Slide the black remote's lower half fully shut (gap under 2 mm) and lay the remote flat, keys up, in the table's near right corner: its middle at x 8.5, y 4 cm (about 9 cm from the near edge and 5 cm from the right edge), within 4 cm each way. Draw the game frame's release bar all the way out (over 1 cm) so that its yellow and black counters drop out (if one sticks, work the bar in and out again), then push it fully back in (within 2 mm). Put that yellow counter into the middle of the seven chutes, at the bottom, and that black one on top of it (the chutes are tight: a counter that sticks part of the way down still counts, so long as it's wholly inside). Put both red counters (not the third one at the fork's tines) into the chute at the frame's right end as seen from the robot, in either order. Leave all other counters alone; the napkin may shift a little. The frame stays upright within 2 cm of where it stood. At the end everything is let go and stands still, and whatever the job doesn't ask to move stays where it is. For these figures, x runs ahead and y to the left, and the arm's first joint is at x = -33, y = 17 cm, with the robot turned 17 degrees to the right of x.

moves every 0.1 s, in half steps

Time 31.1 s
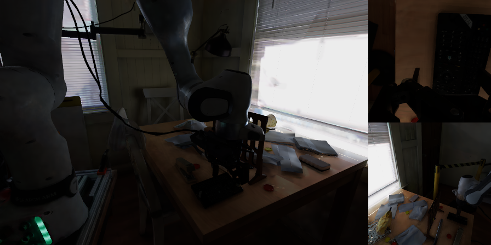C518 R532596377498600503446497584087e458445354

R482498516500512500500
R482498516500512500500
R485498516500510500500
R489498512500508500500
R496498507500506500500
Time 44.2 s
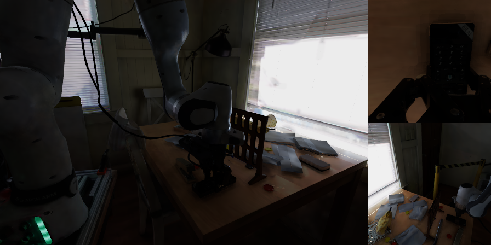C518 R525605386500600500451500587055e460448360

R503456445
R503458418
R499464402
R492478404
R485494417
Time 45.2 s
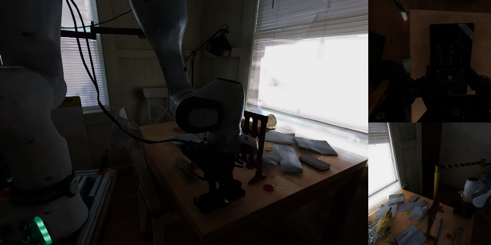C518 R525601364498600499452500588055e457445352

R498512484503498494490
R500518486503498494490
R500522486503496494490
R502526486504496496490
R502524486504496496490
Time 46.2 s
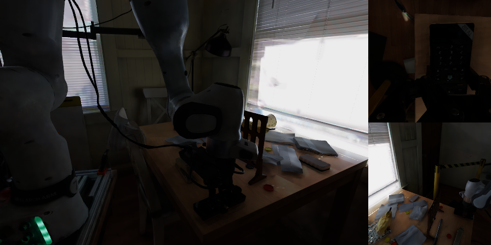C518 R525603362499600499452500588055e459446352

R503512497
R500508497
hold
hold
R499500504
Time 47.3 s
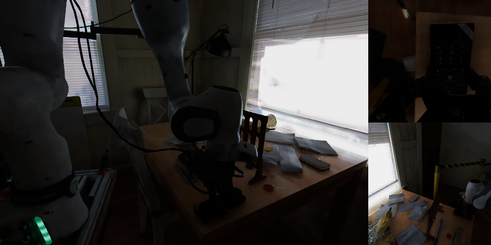C518 R525605361500600500451500587055e460446352

R499498499500502500517
R499498499500502500517
R499498499500502500516
R500498500500502500507
hold
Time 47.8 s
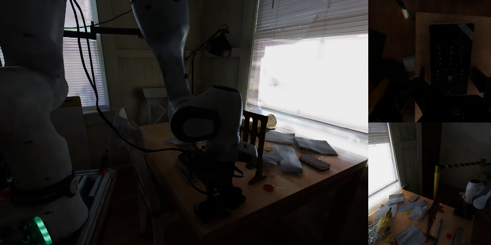C518 R525605361500600500451500587071e460446352

hold
hold
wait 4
R500468500
R500438500
R500410506
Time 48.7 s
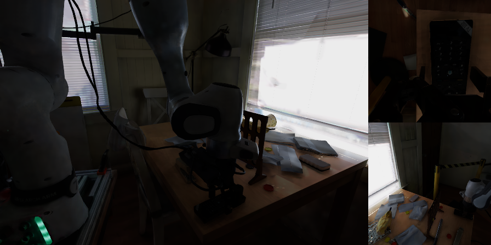C518 R527601362502600500452500588071e458445351

R496394510
R492416509
R486446506
R482476505497496506500
R482496505497496506500
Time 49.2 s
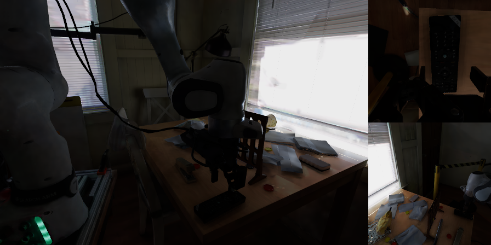C518 R528589362502600501453500588071e448440349

R485500505497496506500
R487500505497496506500
R492498503
R497498500
R501496499
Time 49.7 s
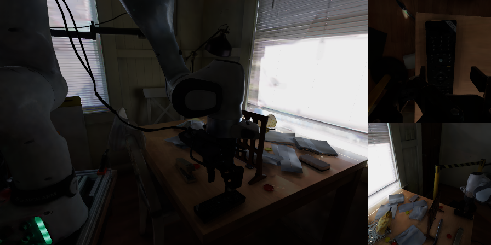C518 R525590363500600500451500587071e447440349

R504496498
R504496498
R504498498
R504500498
R503500497
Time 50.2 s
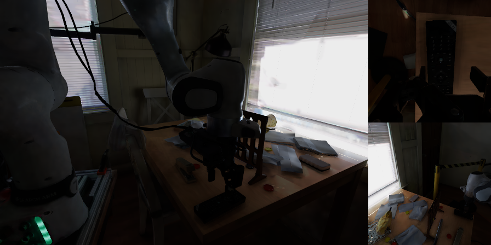C518 R526589363500600500451500587071e447440349

hold
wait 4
R506502508500500497500e503502503
R518500528501500490500e504502507
R534496560505498480500e506504514
R551490598510496466500e509506522
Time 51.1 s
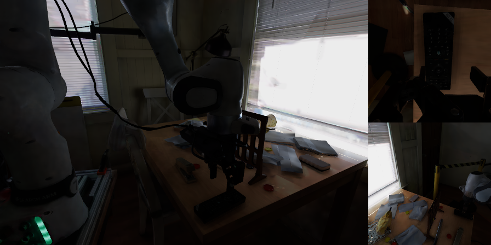C518 R529588368505600501451502587071e447440350

R559484630516494457500e511508532
R552478657521494451500e514510538
R543470673527494451500e514510543
R527460678531494450500e513512545
R513452672534496452500e511512546
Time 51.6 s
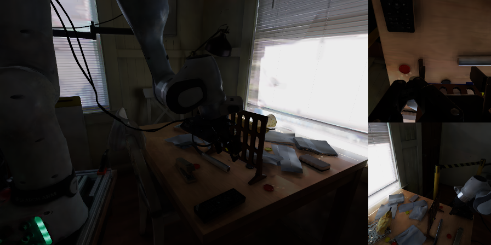C518 R538580399534592516447505584071e447441357

R500448657534496458500e510512542
R489450633532496464500e508510538
R487458601528498471500e506510531
R488472565521498478500e508508524
R492488529512500487500e509506514
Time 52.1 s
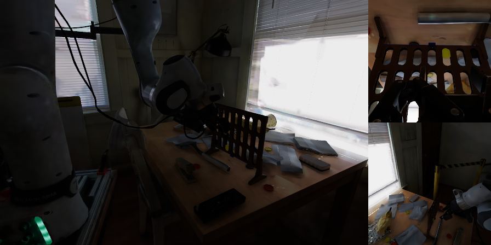C518 R537570423550580533444500583071e447442363

R499500504507502493500
R503504491
R503506489
R501506490
R501506490
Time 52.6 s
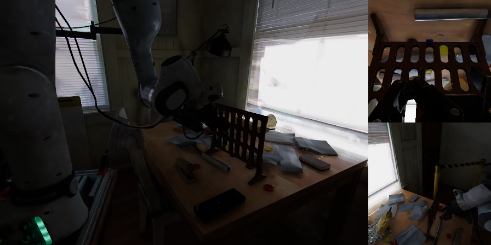C518 R537569424552578535445500583071e447442363

R500508492
R501506493
R501504496
R503500497
hold
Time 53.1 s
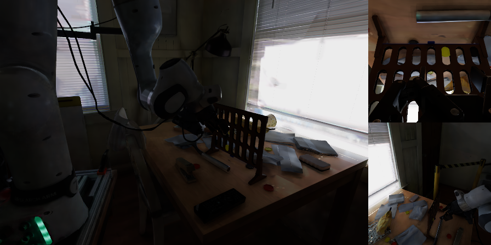C518 R537571423553578535445500584071e448443364

hold
hold
hold
hold
hold
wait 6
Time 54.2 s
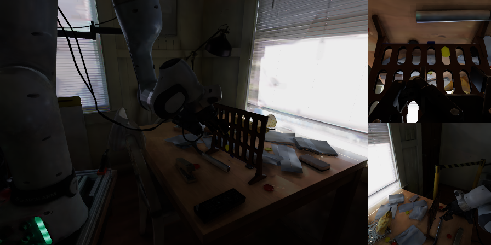C518 R537571423553578535445500584071e449443364

R510526498497500503485
R518556495494500506485
R524574495493500510489
R531594496492500512485
R535600498492500512486
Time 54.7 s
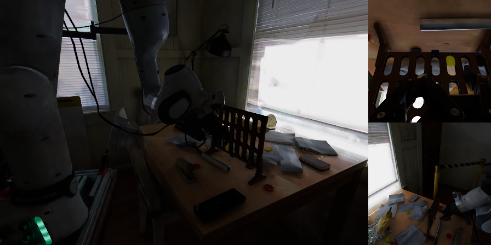C518 R539578421550580533445500584048e454446366

R533598501493500513490
R526576505495500509500
R524566506495500509492
R523556508496500507492
R523552508496500507495
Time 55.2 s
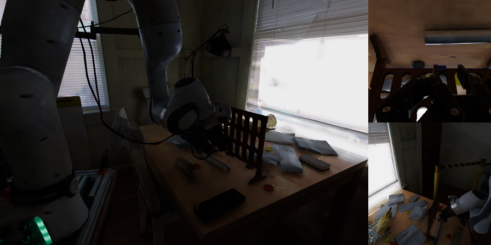C518 R543589421547583530445500584034e463452370

R520548505496500507500
R517544505496500507500
R514536508497500506500
R514530511
R514528511
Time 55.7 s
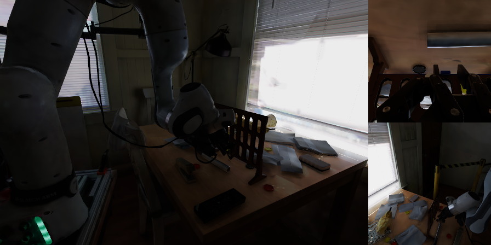C518 R546593422546584530445500584034e467456371

R513524512
R513522512
R510520510
R506518506
R502518504
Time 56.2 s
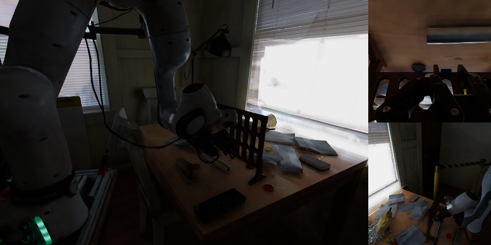C518 R548594423546584530445500584034e468457372

R500518503
R499518501
R499518501
R499514501
R500510503
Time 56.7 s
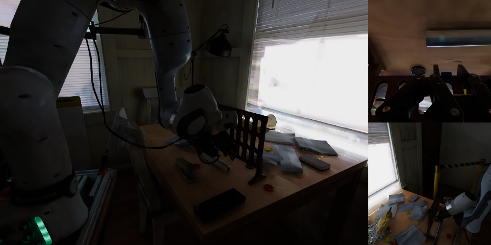C518 R548596423545585529445500584034e468458372

R500504503
hold
hold
hold
hold
R499498499500500500470
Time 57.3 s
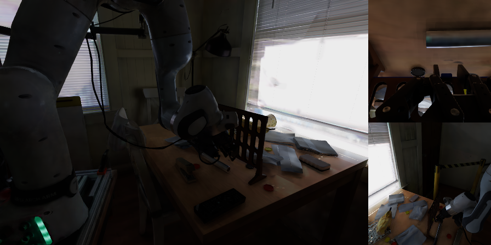C518 R548596424544585529445500584032e469458373

R499498499500500500470
R499498499500500500474
R499498499500500500484
R499498499500500500488
R499498499500500500488
R499498499500500500488
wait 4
R493504496
R488508492
R481506488
R474504484
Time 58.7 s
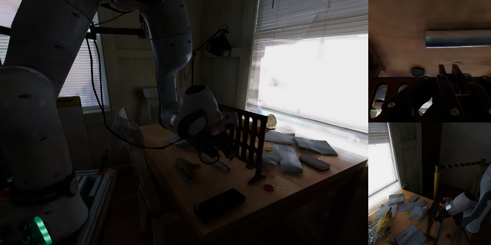C518 R548596424544585529445500584017e469458373

R476504485
R478504485
R483504489
R486504489
R487504490
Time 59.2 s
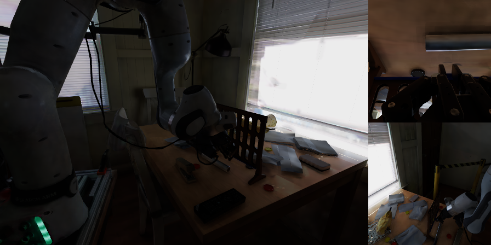C518 R547596423544585529445500584017e468458372

R487504490
R488504492
R493504493
R496502496
hold
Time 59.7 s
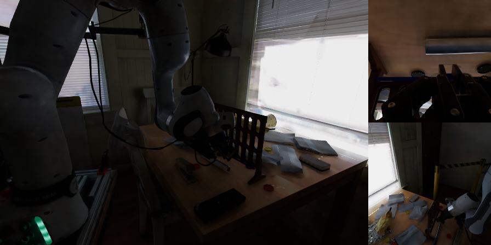C518 R545596422544585529445500584017e468457372

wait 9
R501506499
R501510499
R501510499
R501510499
R506510503
R511510505
R516510509
R522510512499500499490
R526512516
R532512519500500497490
R530512518
R529512516
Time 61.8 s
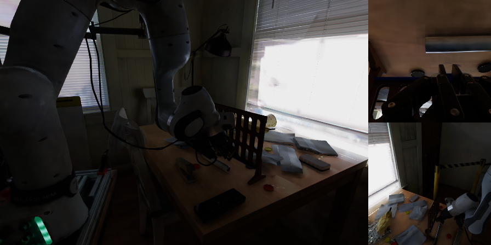C518 R546596423545584530445500584017e468458372

R524512515
R523512514
R522512512
R522512512
R519512509
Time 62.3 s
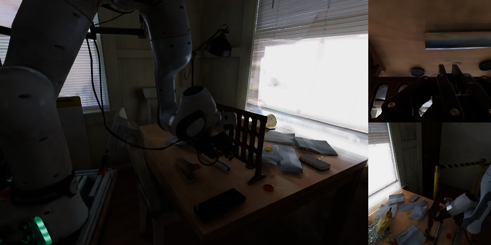C518 R548596424545584530445500584017e469458373

R513512507
R507512504
R507512504
R507512504
R507512504
R507512504
R507512504
R507512504
R507512504
R507512504
R507512504
R497510497
R488508492
R480506486
R474502481
R474502481
R475502482
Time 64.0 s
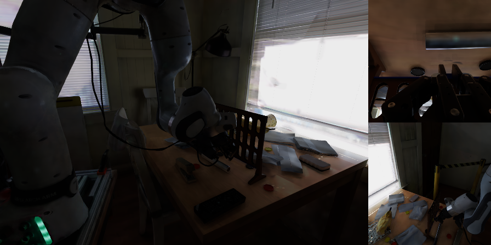C518 R547596423546583530445500584017e469459373

R478502485
R480502486
R481502488
R481502488
R481502488
R481502488
R481502488
R481502488
R481502488
R481502488
R481502488
R475502482
R467502477
R468502478
R470502480
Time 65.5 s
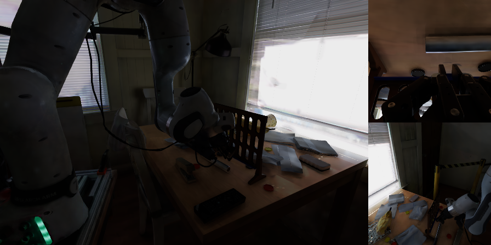C518 R546597422546583531445500584017e469458373

R475502482
R478502485
R480502486
R480502486
R480502486
